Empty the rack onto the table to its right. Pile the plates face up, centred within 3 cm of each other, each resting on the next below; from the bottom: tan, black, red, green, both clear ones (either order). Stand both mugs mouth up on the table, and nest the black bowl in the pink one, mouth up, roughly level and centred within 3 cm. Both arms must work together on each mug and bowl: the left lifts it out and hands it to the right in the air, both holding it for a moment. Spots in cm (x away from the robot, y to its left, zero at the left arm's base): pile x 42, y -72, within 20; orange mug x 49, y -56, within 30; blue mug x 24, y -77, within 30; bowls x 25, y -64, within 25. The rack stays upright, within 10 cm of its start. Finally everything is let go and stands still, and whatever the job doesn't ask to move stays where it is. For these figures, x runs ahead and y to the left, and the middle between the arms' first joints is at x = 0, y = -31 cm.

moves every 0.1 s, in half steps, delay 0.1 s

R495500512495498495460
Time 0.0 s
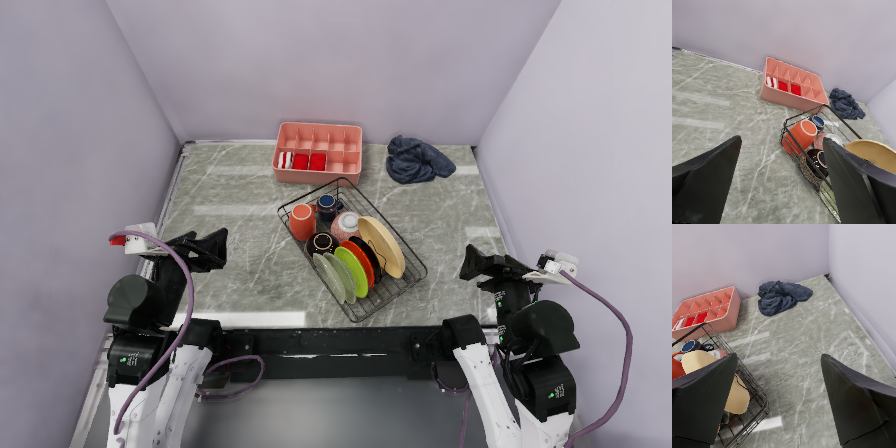C559 R583639320515501599596524486087 L433638329510498599591459490087

R491500521489496490460
R484496543479492483460
R478488559473488474481
R479468571472488470485
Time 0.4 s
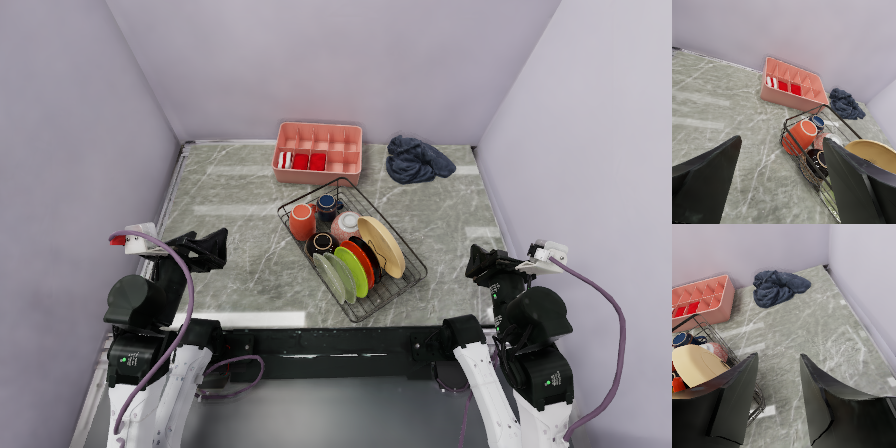C559 R581643325513514598598516484035 L433638329510498599591459490087

R484444576475490467495
R489438554492492477500
R485430555497490478500
R481428556499490478500
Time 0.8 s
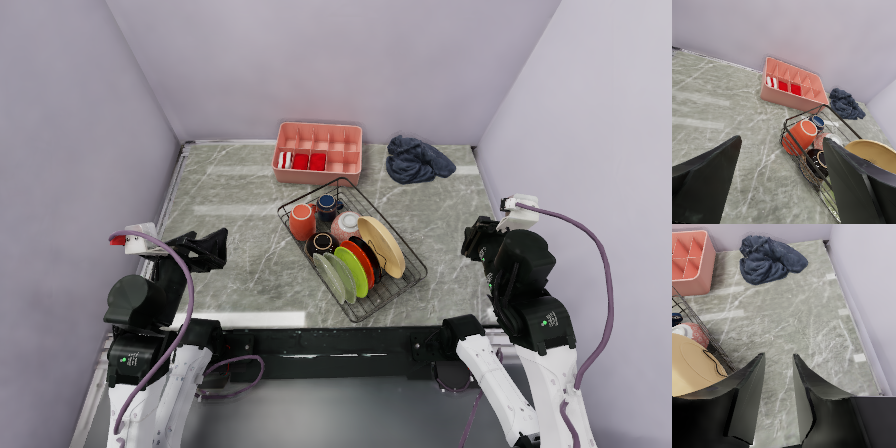C559 R579642336512531594599499487030 L433638329510498599591459490087

R479422557501490477500
R464434563498488476500
R456444554498486476500
R446434548502484477500
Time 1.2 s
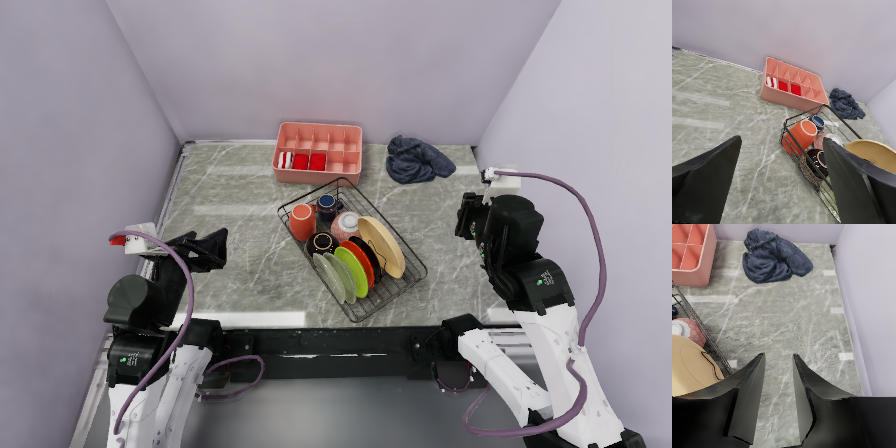C559 R572637346507538592599487498030 L433638329510498599591459490087

R441432546502488477500
R440442542501490473500
R437450538499492471500
R439464530498494467500
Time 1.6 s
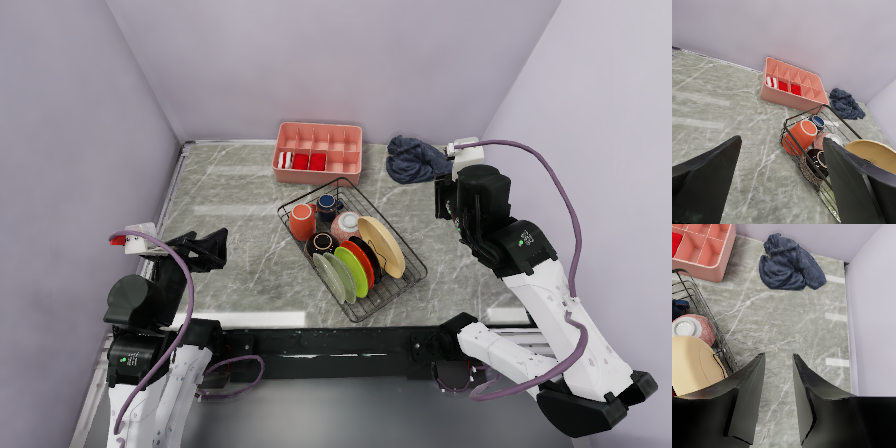C559 R559633355502542591596474510030 L433638329510498599591459490087

R439466519500496467500
R446470514502498468500
R446482507502498467500
R445490503501500463500
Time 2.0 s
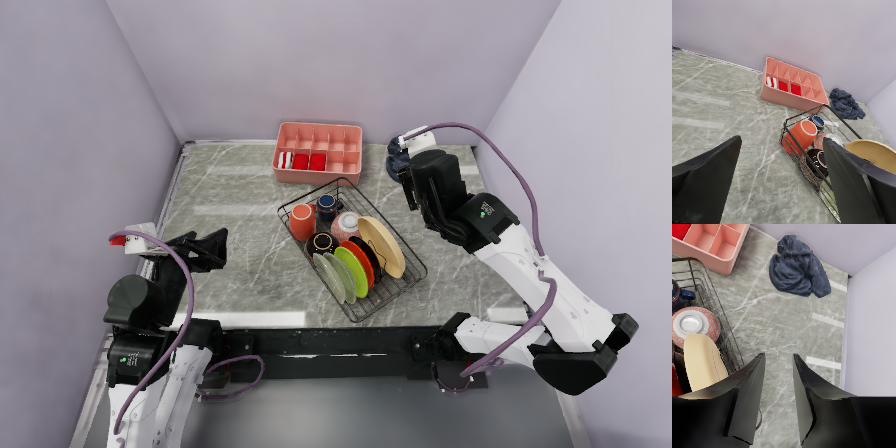C559 R546633359502546589589460519030 L433638329510498599591459490087

R456490499502500468500
R455498493503500464500
R460504487505500462500
R468496487506500468500
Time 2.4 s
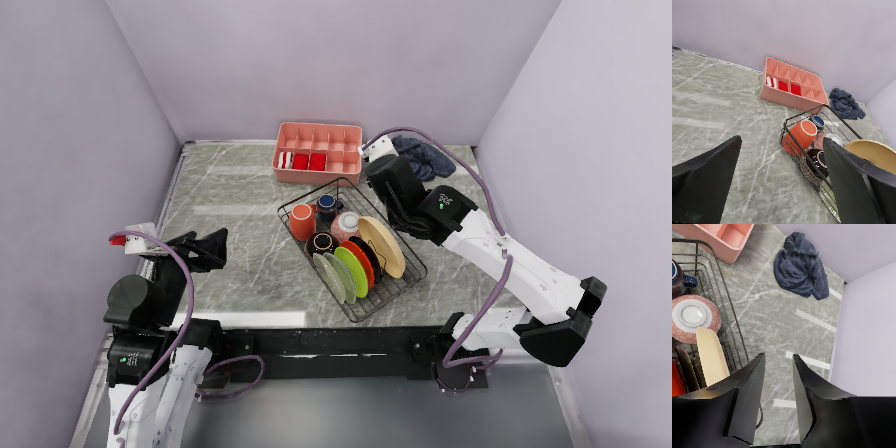C559 R535638358506549587579445525030 L433638329510498599591459490087

R466506486506500466500
R469510483507500463500
R475498483507500471500
R474508478508496465500
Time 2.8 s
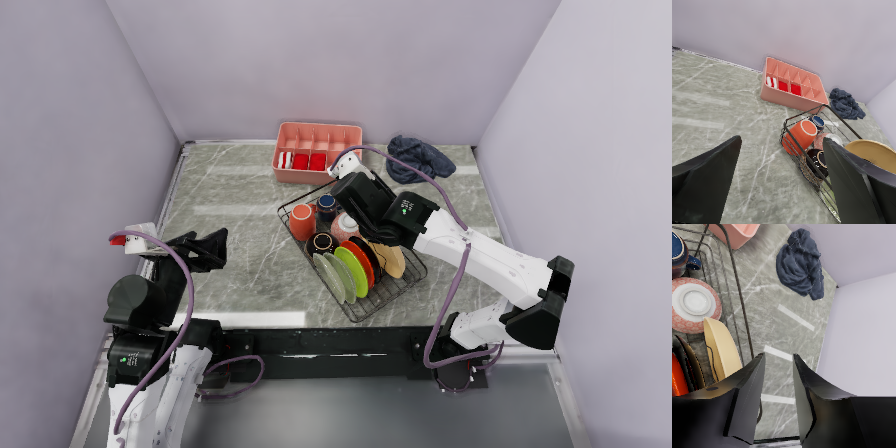C559 R526645355510549586566432531030 L433638329510498599591459490087

R475514475507496463500
R484502479509498471500
R484516477508496465500
R492518477507496463500
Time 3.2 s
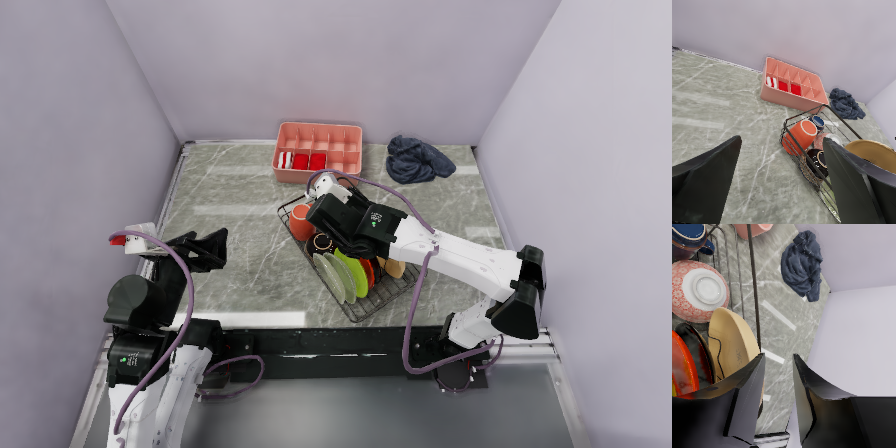C559 R521650352513548587554423535030 L433638329510498599591459490087

R494516477508496465500
R498522476508494465500
R505520480508496467500
R508514484509498469500
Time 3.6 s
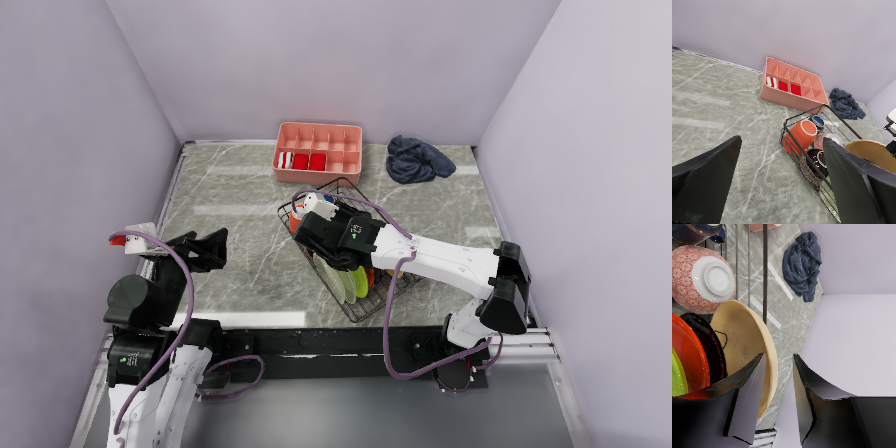C559 R518656348515547587541417537030 L433638329510498599591459490087

R505506486508498473500
R507504488509498477500
R512496491510500481500
R512494491510500481500
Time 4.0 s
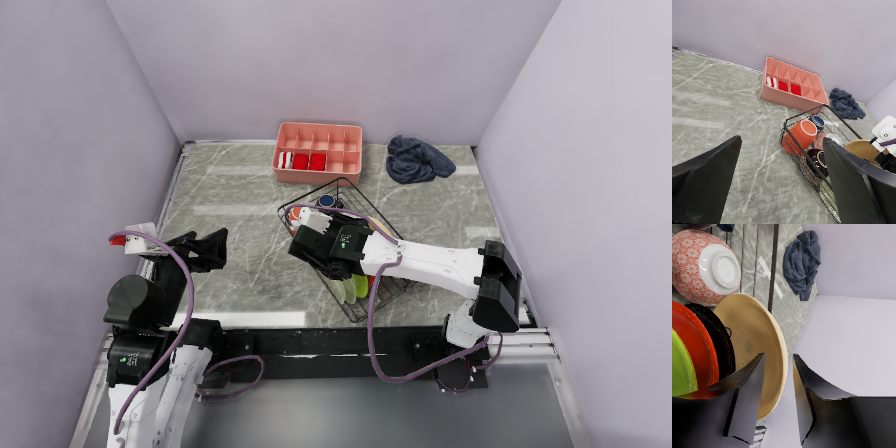C559 R517660346517546587533414539030 L433638329510498599591459490087

R510494491510500481500
R510498489508498482500
R510498489508498482500
R512494491508500484500
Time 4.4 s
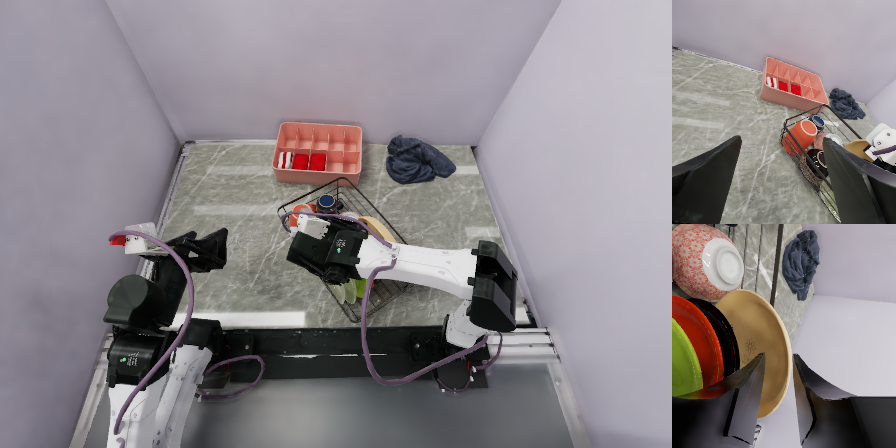C559 R516662345517545588529413539030 L433638329510498599591459490087

R511488495509500487500
R514486497510500489500
R514482499510502491500
R512482499510502491500
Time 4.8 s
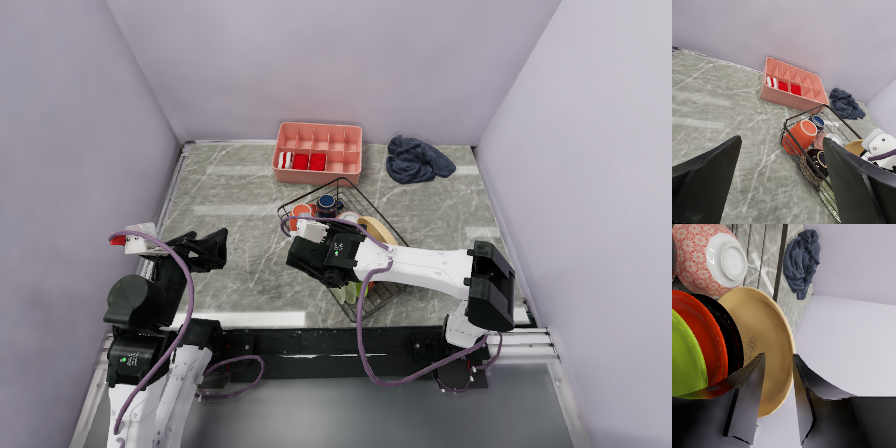C559 R517663345518545588526412540030 L433638329510498599591459490087

R510478500511502493500
R508482500509502494500
R506486499507500496500
R504490499
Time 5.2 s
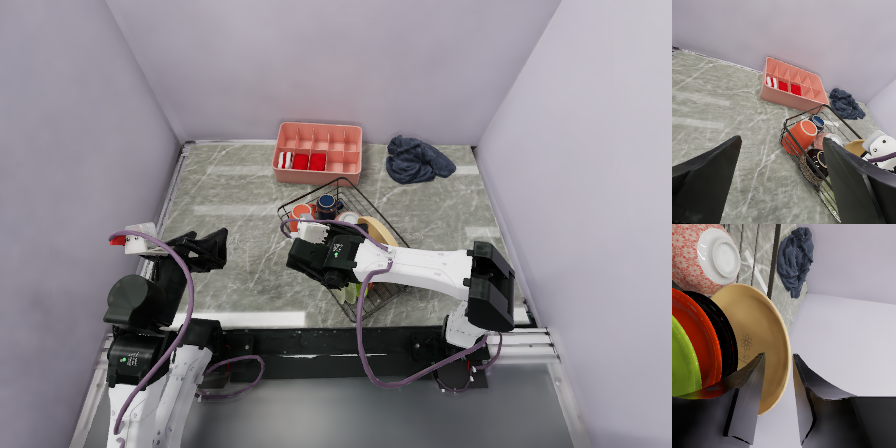C559 R517661345520541589523410536030 L433638329510498599591459490087

R502494500
R502496500
hold
hold
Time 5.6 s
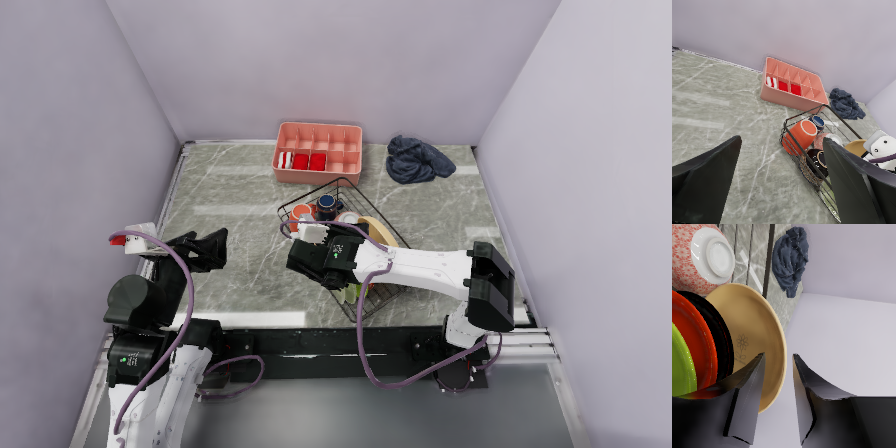C559 R517660345520539590523409535030 L433638329510498599591459490087

R514502507499502502500
R527504516498504500500
R534506522
R538506528499506504500
R533508527500504506500
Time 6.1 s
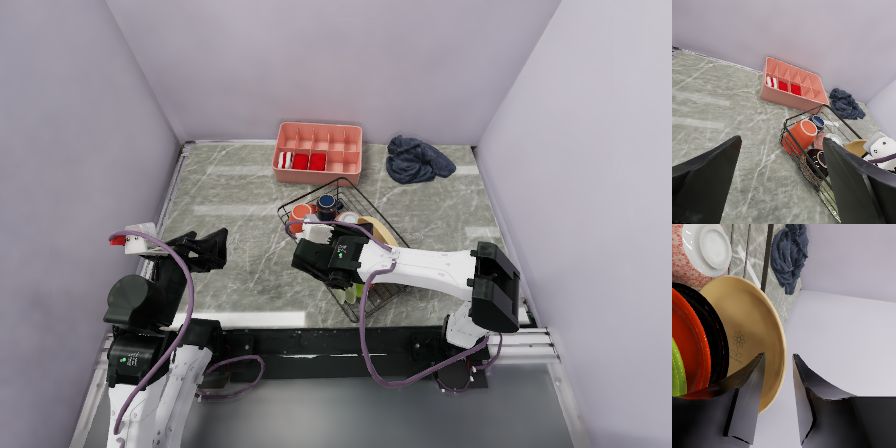C559 R522662346523539589520409535030 L433638329510498599591459490087

R527512526500502508500
R522514523500500508500
R518514524498498509500
R507508519498498509500
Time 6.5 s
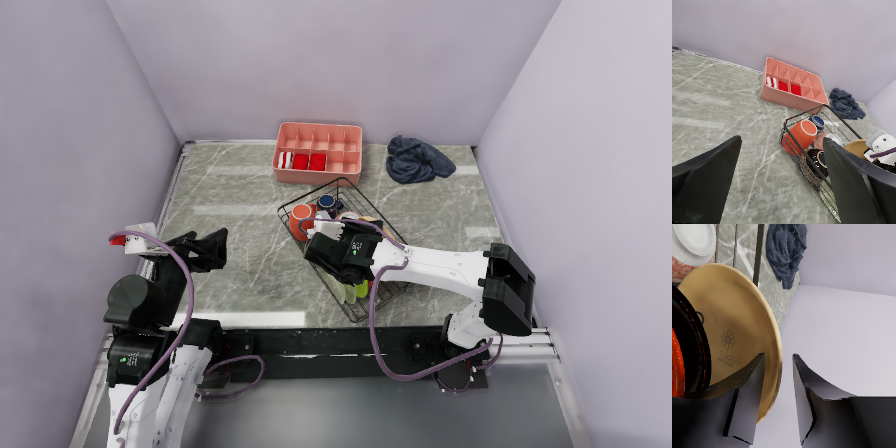C559 R528663349525538589520408534030 L433638329510498599591459490087

R497504513499496511500
R490504509497496511500
R491506506496498509500
R491506506496498509469
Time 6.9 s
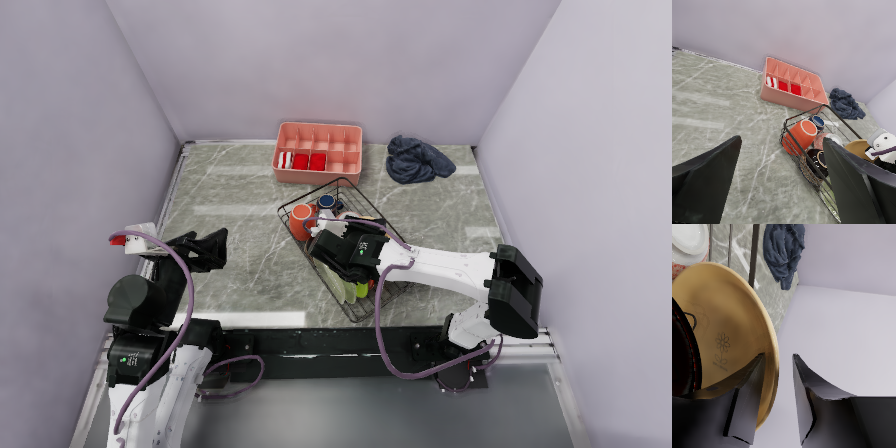C559 R529663350524537590521408533030 L433638329510498599591459490087

R491506506496498509469
R493506506496498507481
R499500504499500502493
R499502502499500502494
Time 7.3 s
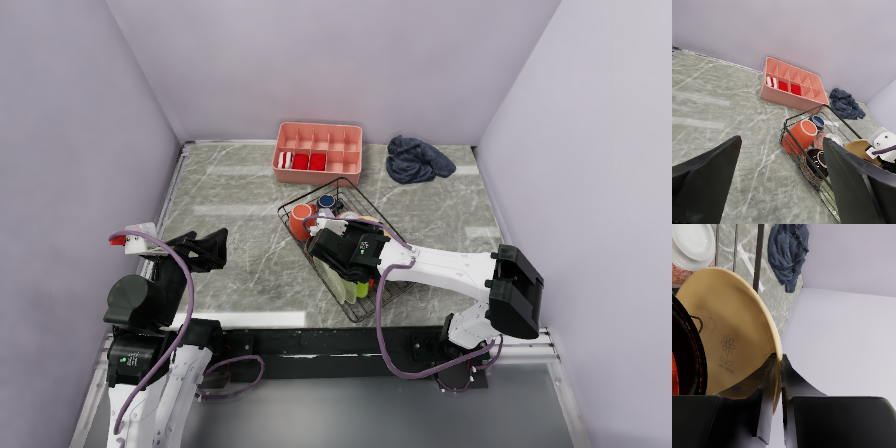C559 R528664350522540589524409534007 L433638329510498599591459490087

R499502502498500500494
R491486496503500495494
R482472492506500490494
R476438487509500485494
R476410487512500483494
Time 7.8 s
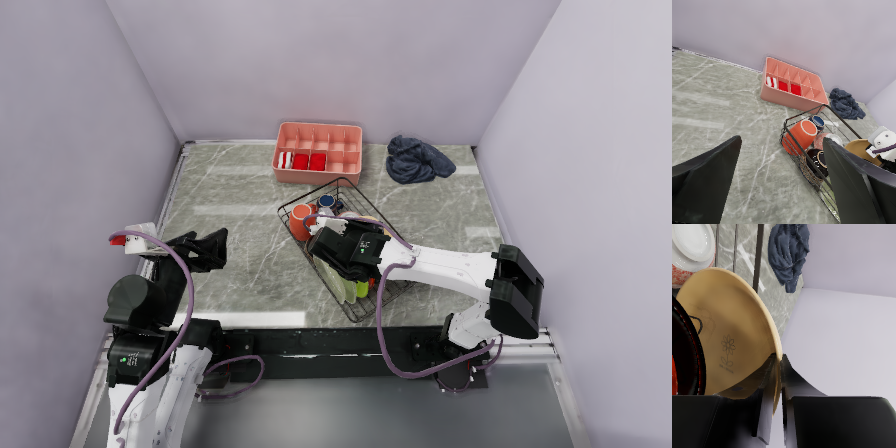C559 R527662350522540589523409535007 L433638329510498599591459490087

R489382488511502485494
R506366492511504485494
R530380505501506498495
R547402513492506510495
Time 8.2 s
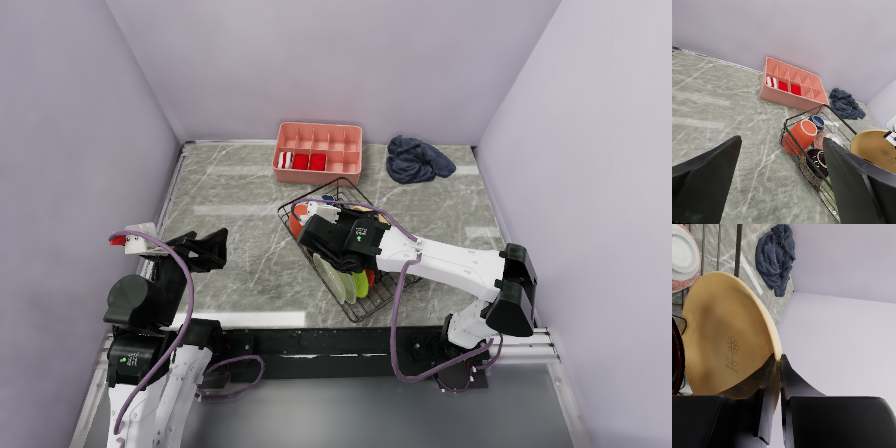C559 R523645350519539590524409534006 L433638329510498599591459490087

R563428521483504521495
R568434524475502531495
R563436521483504541495
R554444517490504544495
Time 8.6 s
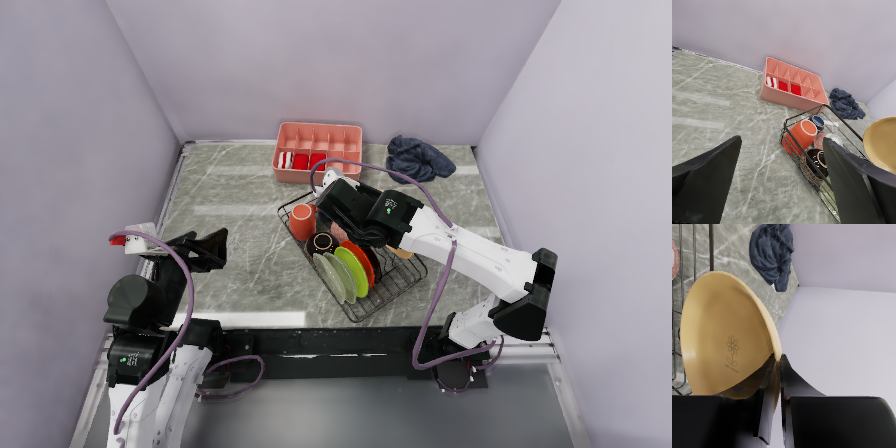C559 R534635355518549585540417539006 L433638329510498599591459490087

R549462515500510543495
R547468515509514543495
R544472518515520546495
R544476520519522551495
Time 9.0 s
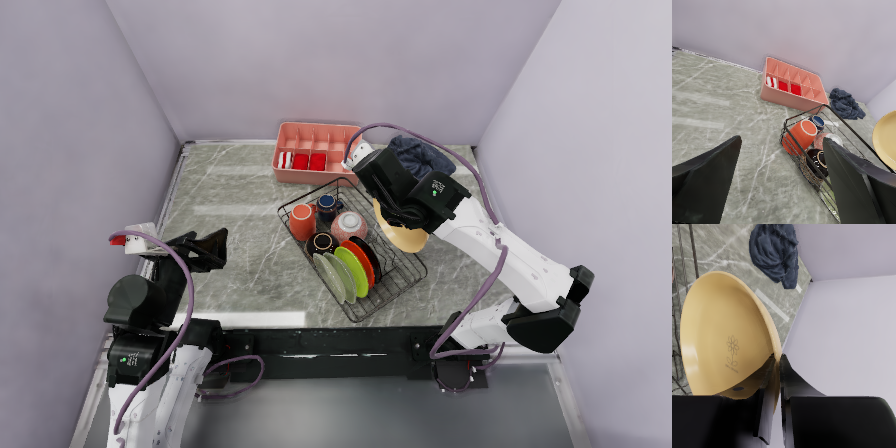C559 R544630358515552584557426536006 L433638329510498599591459490087

R547486523519526553495
R546490526519526553495
R546494528522528554495
R545496530522526556495
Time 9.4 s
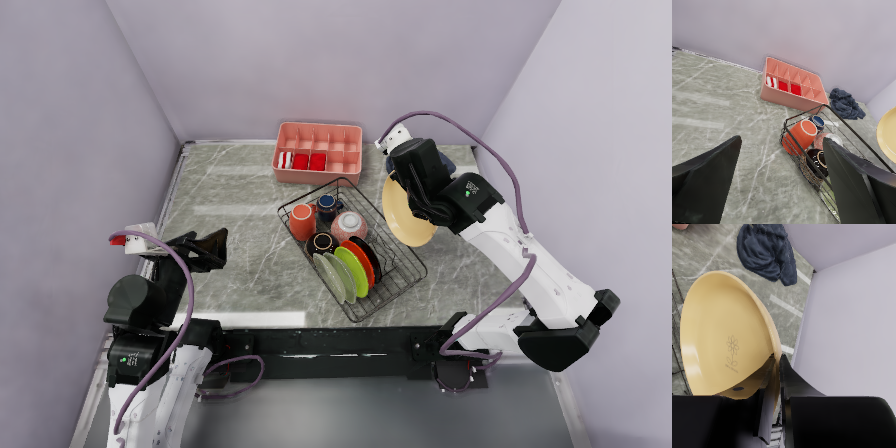C559 R555630361517549585575437521006 L433638329510498599591459490087

R549502533521528559495
R552502534521526559495
R550508537521526559495
R550516537521524559495
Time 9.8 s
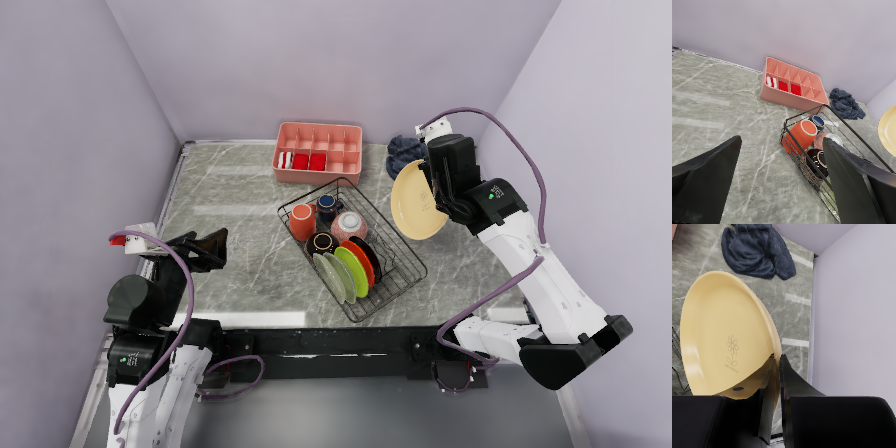C559 R568633364522549585589454504006 L433638329510498599591459490087

R524508531520514547495
R523512533518514547495
R525514535520512547495
R527514534519512545495
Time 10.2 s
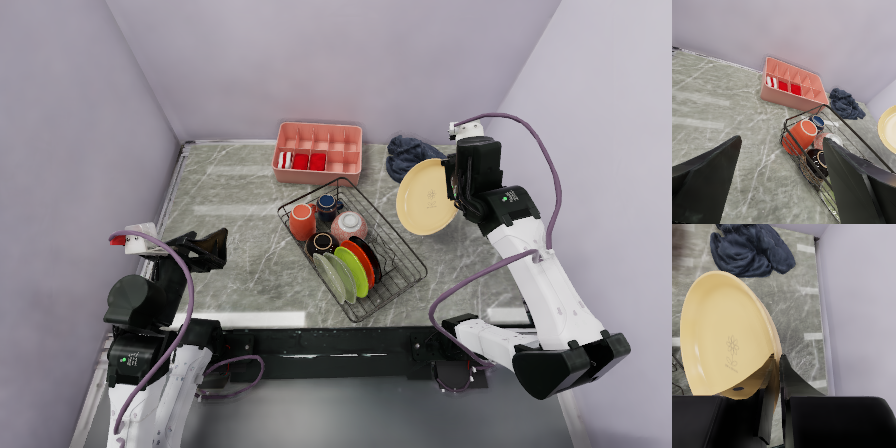C559 R577639366522551583595471493006 L433638329510498599591459490087

R533526533517516543495
R522530538517516545495
R514526540519514543495
R516536541519516543495
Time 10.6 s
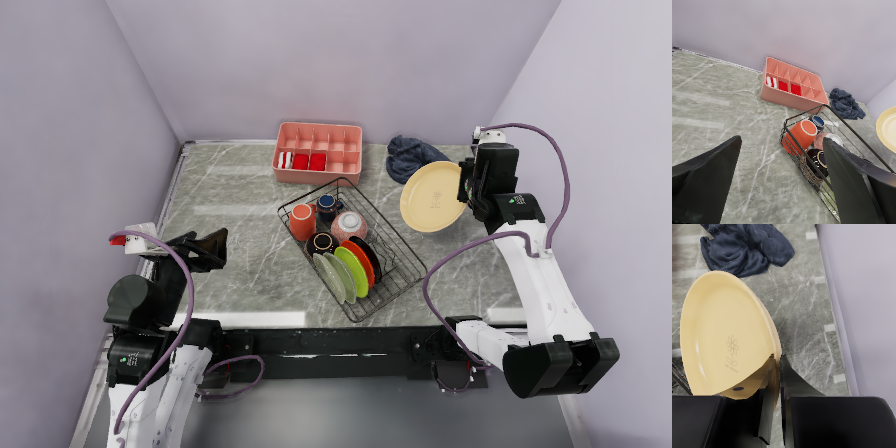C559 R586647368523554581597486481006 L433638329510498599591459490087

R513544544519516543495
R509544545518516541495
R508554548516518539495
R504556550516520541495
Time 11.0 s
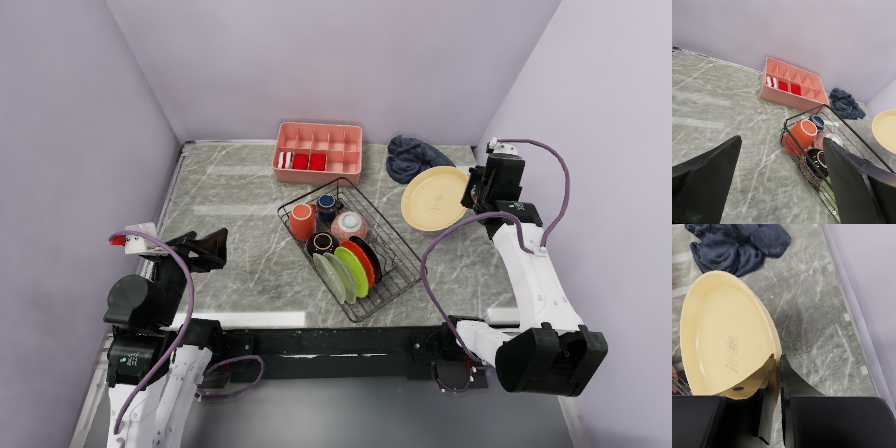C559 R591657370523557579596501471006 L433638329510498599591459490087

R504556550518520539495
R504562549516520539495
R502560551518520539495
R500562551518522539495
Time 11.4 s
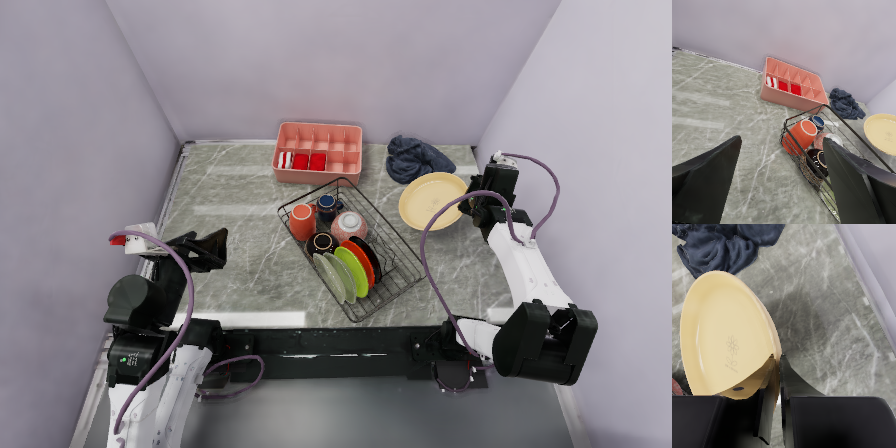C559 R593670372523560576591514461006 L433638329510498599591459490087

R499564552518522539495
R496566550518522539495
R494566551520524538495
R493540545520518530495
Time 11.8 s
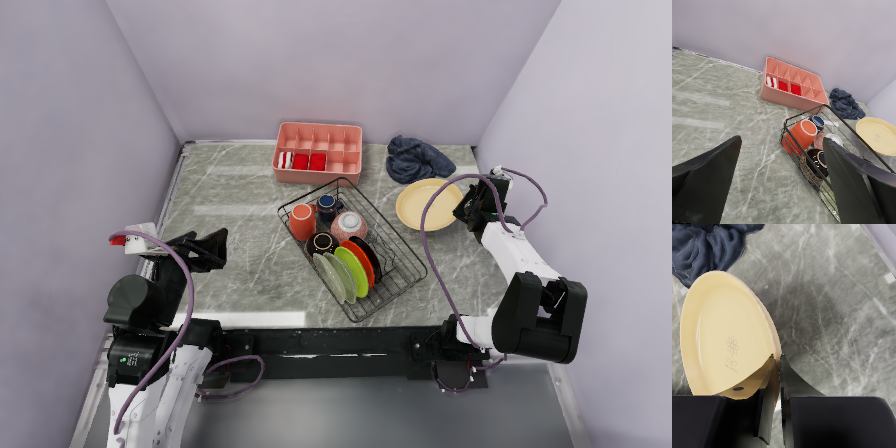C559 R594685375522564573583527451006 L433638329510498599591459490087

R491536546519518528495
R493528545521516526495
R493534545519516526495
R493538537515514525495
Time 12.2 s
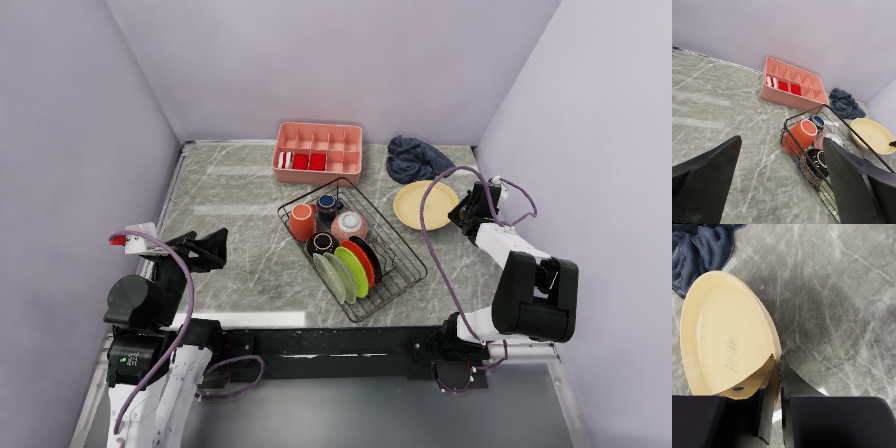C559 R594693378522565573576535445006 L433638329510498599591459490087

R492528533514512521495
R492508533516510517495
R491504531516508515495
R491504529514508515495
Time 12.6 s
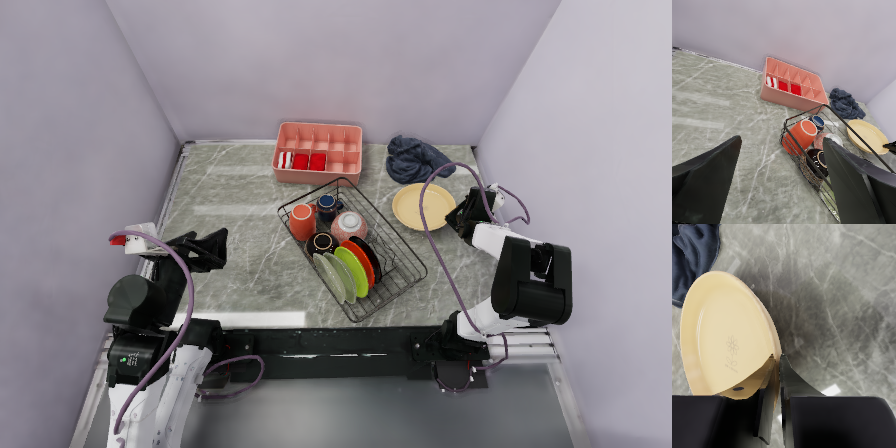C559 R594698379522566572571540442006 L433638329510498599591459490087

R490510527512506514495
R489514523510506514495
R491514521510506514495
R491512521510506514495
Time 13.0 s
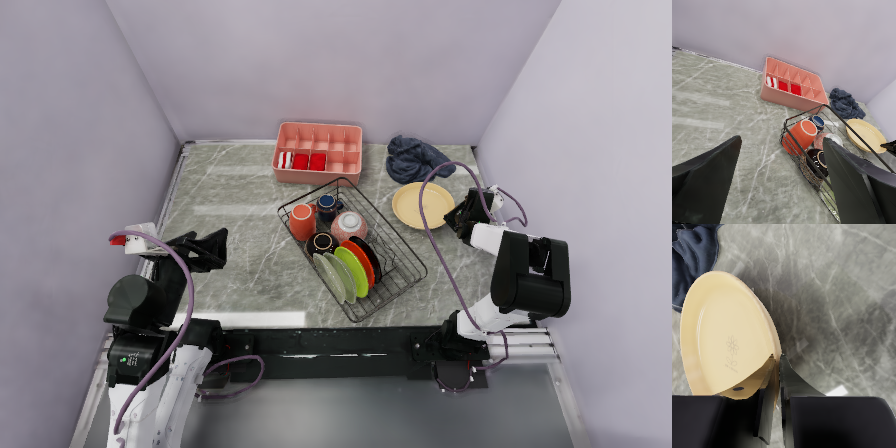C559 R594701380522566572569542441006 L433638329510498599591459490087

R491508521512506514495
R491502521511504512495
R490498519511502510495
R490494519510502508495
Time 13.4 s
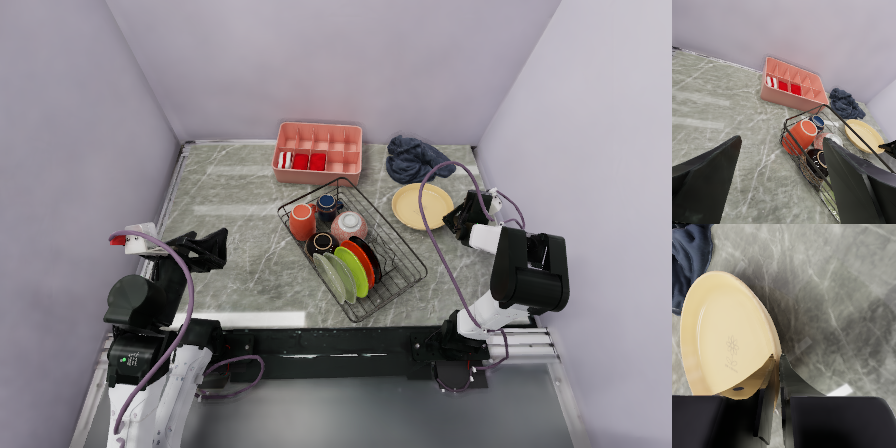C559 R594703381521566572567544440006 L433638329510498599591459490087

R492494518510502508495
R492494518508502508495
R492496516508502508495
R491496515508502506495
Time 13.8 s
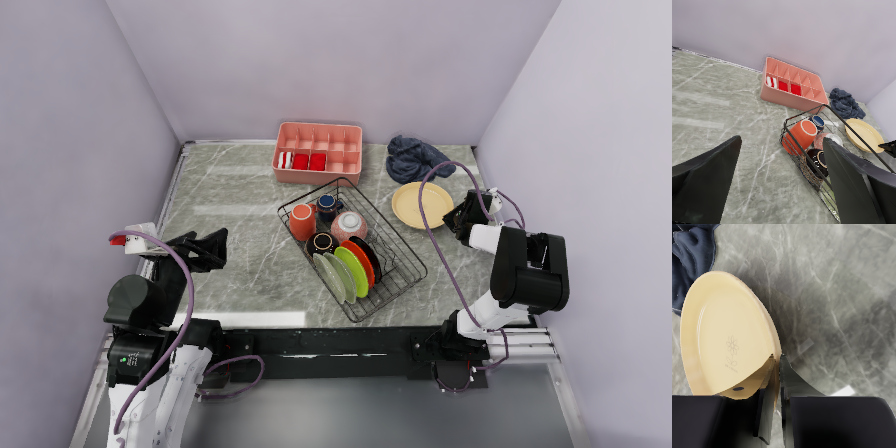C559 R594703381521565573566546440006 L433638329510498599591459490087

R493494512507502504495
R494494510
R497498503
hold
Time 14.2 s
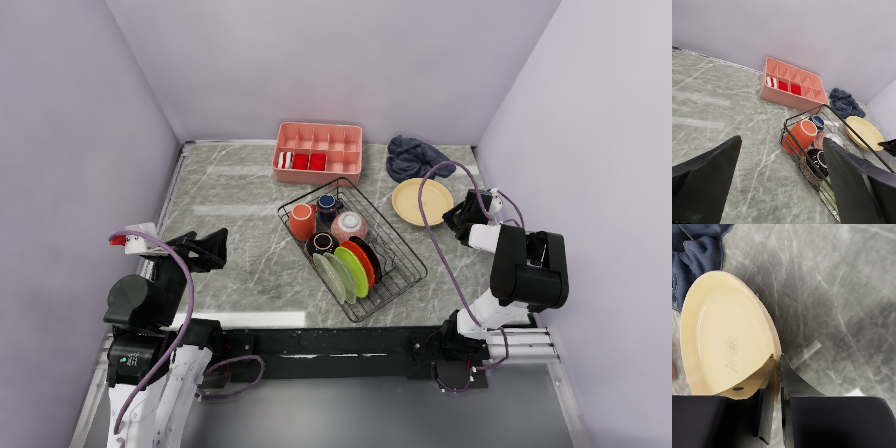C559 R594702383521563575564549441006 L433638329510498599591459490087

R497504497
R497504497
R498504499
R498502499
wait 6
R499510496500502502495
R499520494501504506495
R497528495502506508495
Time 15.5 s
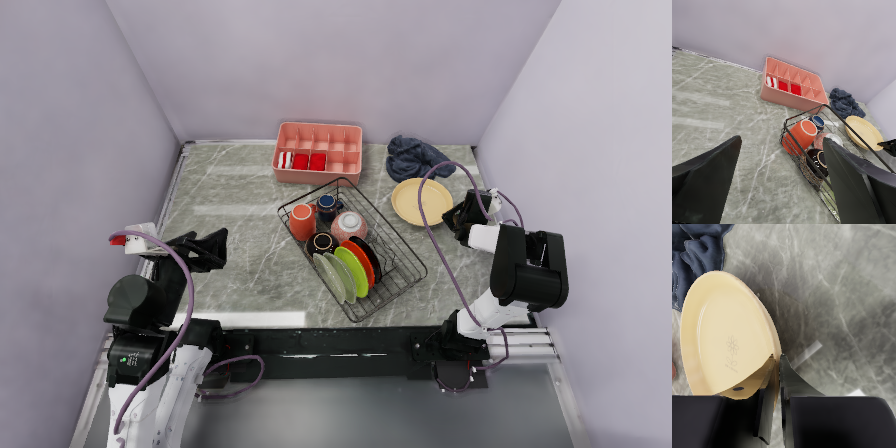C559 R593703382520563575564549441006 L433638329510498599591459490087

R498530499507508511495
R497522503511510510495
R499522502511510510495
R500516502506508509495
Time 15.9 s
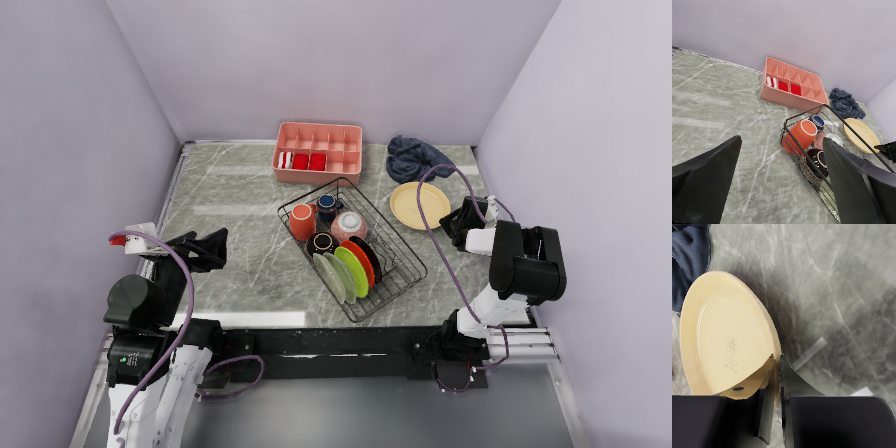C559 R592708382519563576559554440006 L433638329510498599591459490087

R502510501503506505495
R502506500500504502525
R503504497500502500525
R503504497500502500522
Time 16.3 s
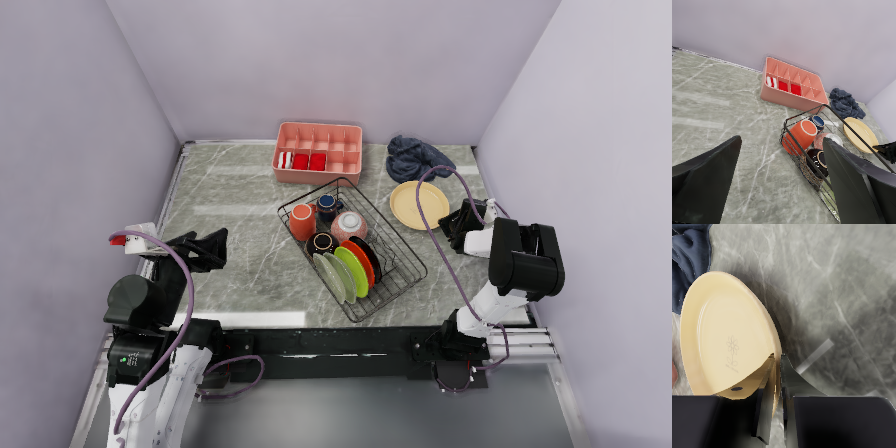C559 R592708382519561577558556441028 L433638329510498599591459490087

R503508495
R502510493
R502508493
R503508495
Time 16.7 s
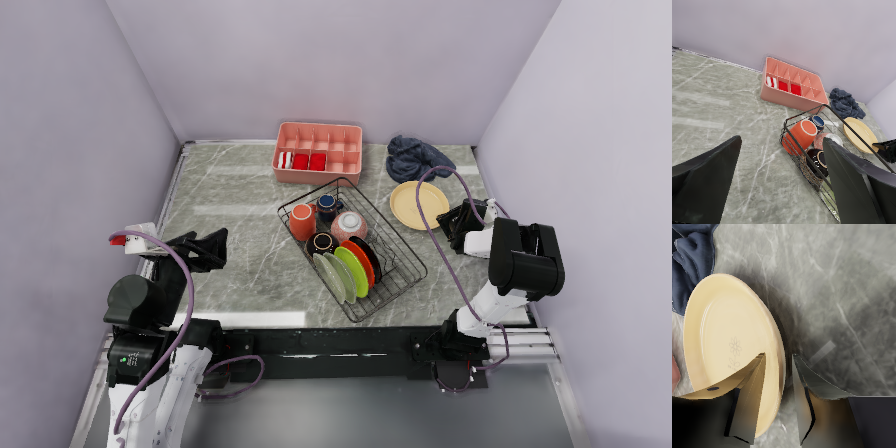C559 R592708382519561577558557441029 L433638329510498599591459490087

R509494487
R516480482
R522460474
R527438468
R517410461497492495490
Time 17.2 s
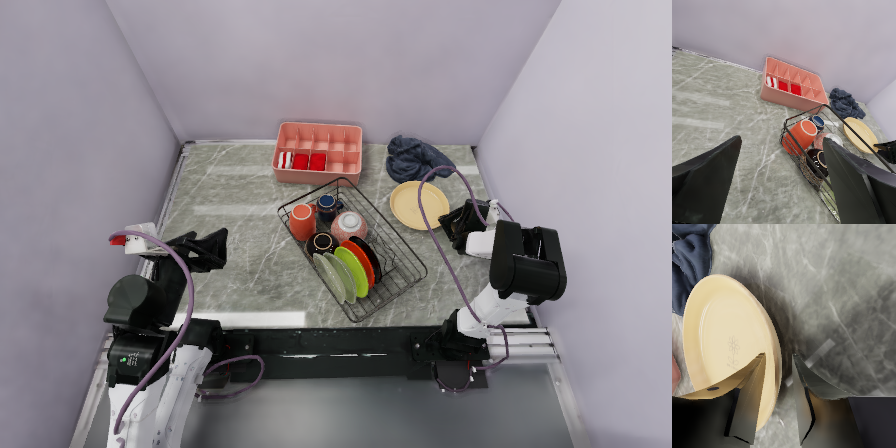C559 R594705380520562576556557439029 L433638329510498599591459490087

R500396451495484489490
R472408445489470482492
R453424444486462477500
R454452456484466477500
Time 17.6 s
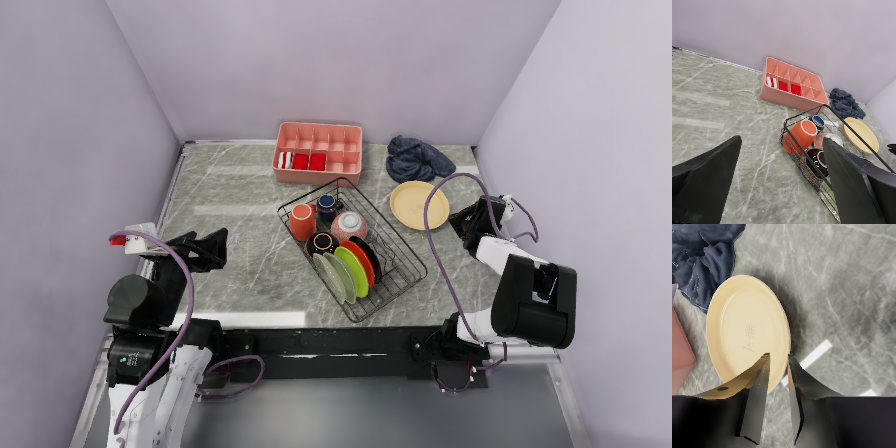C559 R594691373519560578563553443020 L433638329510498599591459490087

R443464452484462475500
R440460451483462473500
R451454461490466476500
R451446461491466473500
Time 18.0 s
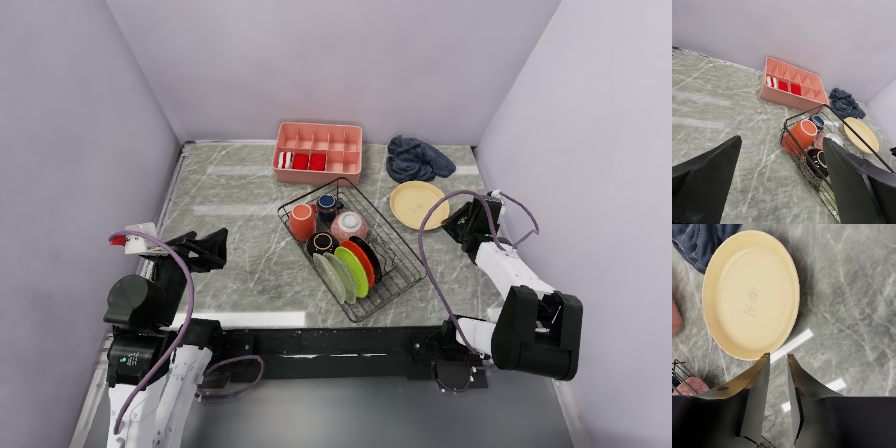C559 R583688366510565575577543453020 L433638329510498599591459490087

R452446456490466469500
R457454461491470471500
R454450458491470471500
R455452453490470469500
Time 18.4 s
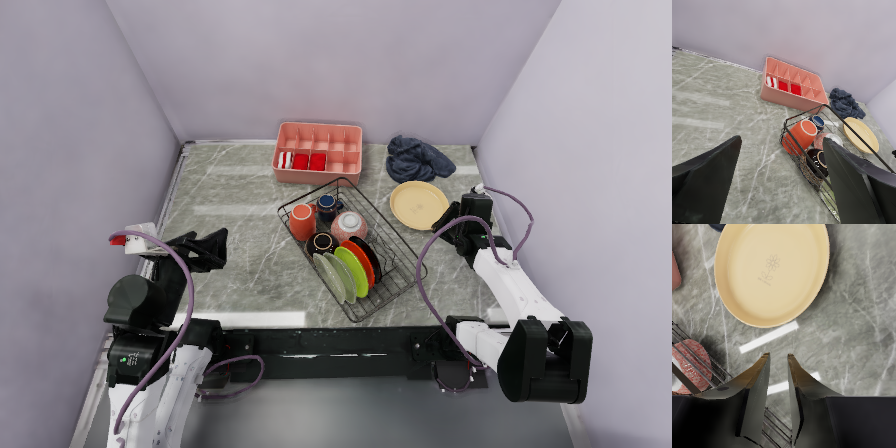C559 R575683360504567574588533465020 L433638329510498599591459490087

R461458460491474471500
R456456457492472469500
R456456455490472467500
R464460462493476471500
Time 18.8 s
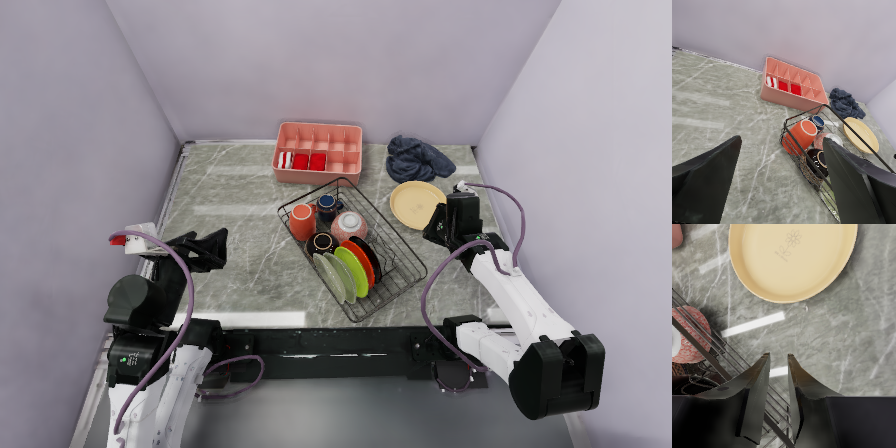C559 R565680354500571570595521479020 L433638329510498599591459490087

R461456460493474471500
R460460456492474469500
R464462462493476473500
R457462461493474471500
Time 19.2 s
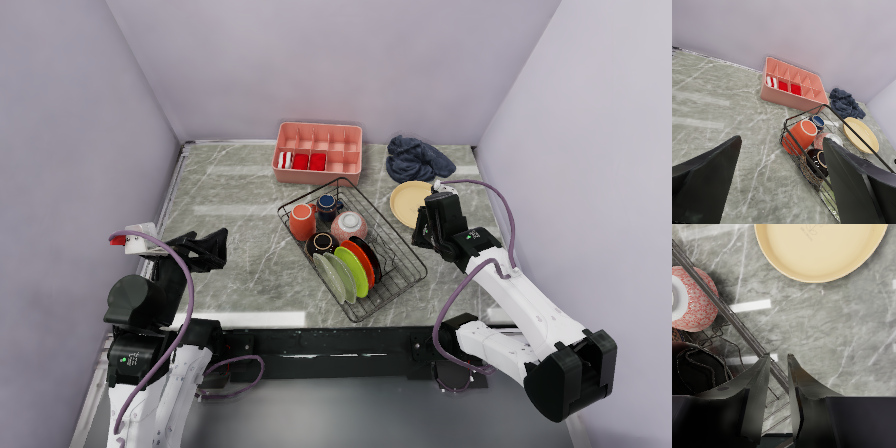C559 R555676348496574568599510495020 L433638329510498599591459490087

R461466458492476467500
R466470463492478469500
R461466460493476471500
R463464460492478469500
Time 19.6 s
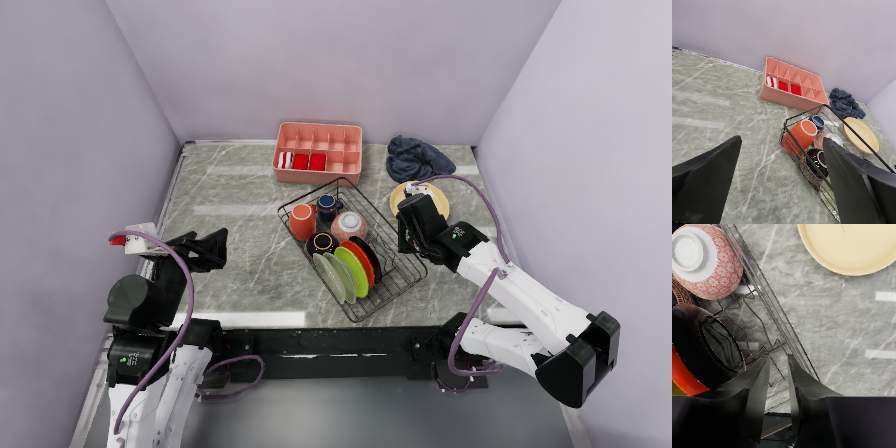C559 R546673343495577564599498510020 L433638329510498599591459490087

R468466465493480473500
R461464460493478473500
R467464459493478473500
R470464464494482475500
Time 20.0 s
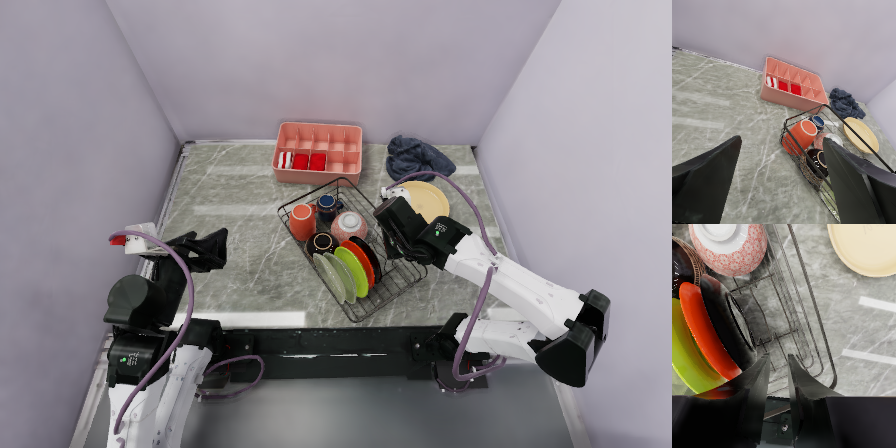C559 R537670337495580559596487526020 L433638329510498599591459490087

R471466466494482477500
R483470471495486479500
R484470471497486478500
R487470474498488482500
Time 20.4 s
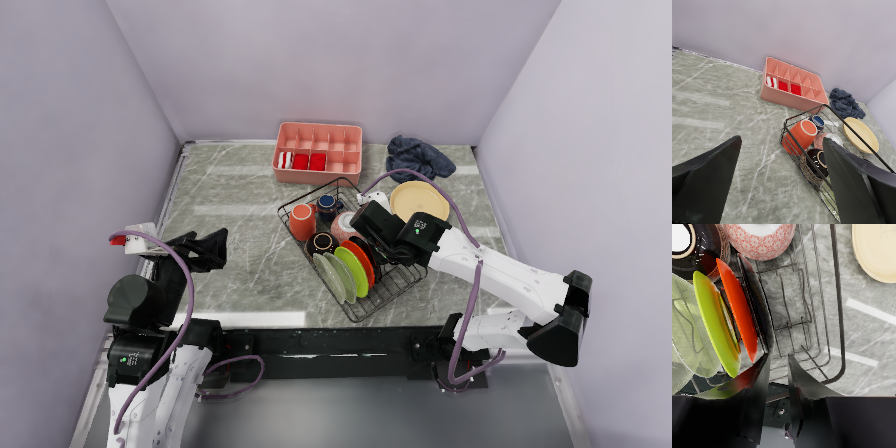C559 R529668332494583555591481538020 L433638329510498599591459490087

R495472481498492484500
R504482493501496487500
R511490501501500489500
R514496505502500491500
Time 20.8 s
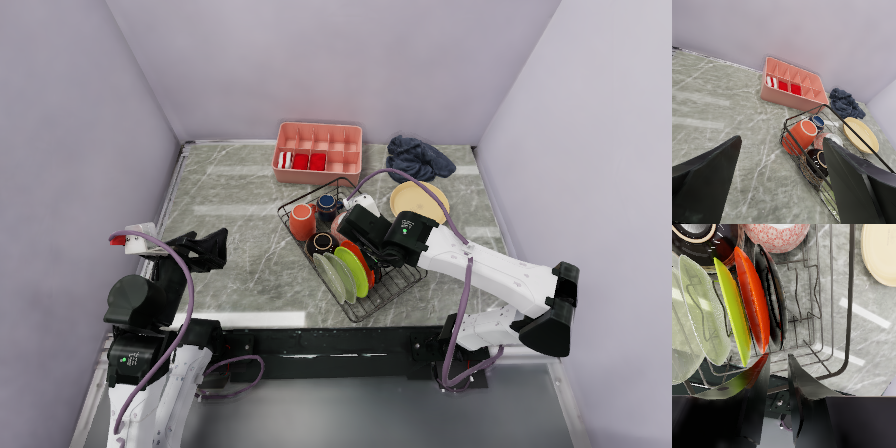C559 R526667330495585553588478542020 L433638329510498599591459490087

R512500507502500491500
R512504507502498493500
R511508510502498493500
R510506508502498493500
